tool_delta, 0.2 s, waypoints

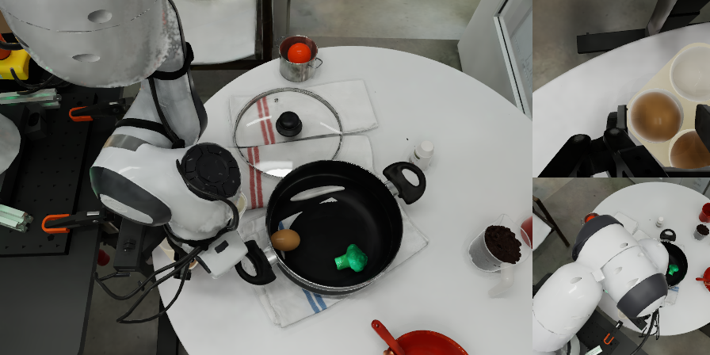R -169 705 214, -31 95 2, 3 -1 100, 55. Camera 765, -2 89 46, 100 2 0

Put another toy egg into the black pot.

R493499513500500502499
